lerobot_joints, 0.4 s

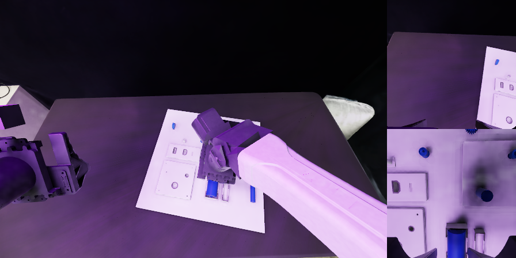R joints 27 111 85 -54 5 41, 329 -69 66, 21 0 -98, -26 -96 -6, 45. L joints -1 72 72 -43 0 -1, 333 243 231, 73 -1 -68, -1 -100 0, 74. Camera 210 -1 554, 52 -5 -85, -9 -100 0
{"right_j1.pos": 26.8, "right_j2.pos": 110.8, "right_j3.pos": 85.4, "right_j4.pos": -53.7, "right_j5.pos": 5.1, "right_j6.pos": 41.4, "right_grip.pos": 61, "left_j1.pos": -1.1, "left_j2.pos": 72.3, "left_j3.pos": 71.8, "left_j4.pos": -42.6, "left_j5.pos": -0.4, "left_j6.pos": -0.7, "left_grip.pos": 100}

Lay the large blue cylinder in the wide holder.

{"right_j1.pos": 25.8, "right_j2.pos": 102.9, "right_j3.pos": 82.2, "right_j4.pos": -52.2, "right_j5.pos": 4.1, "right_j6.pos": 37.0, "right_grip.pos": 61, "left_j1.pos": -1.1, "left_j2.pos": 72.3, "left_j3.pos": 71.8, "left_j4.pos": -42.6, "left_j5.pos": -0.4, "left_j6.pos": -0.7, "left_grip.pos": 100}
